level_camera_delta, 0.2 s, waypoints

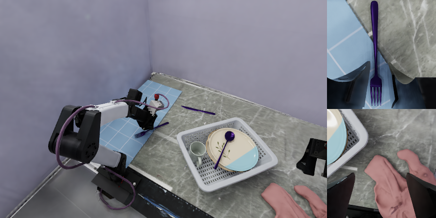R 470 470 185, 21 76 62, 95 -1 -31, 86. L -72 647 488, 59 76 30, 46 -1 -89, 29. Camera 703, -1 73 68, 100 1 0

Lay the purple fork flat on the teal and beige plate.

R500500500500500500501 L496503501501500500501
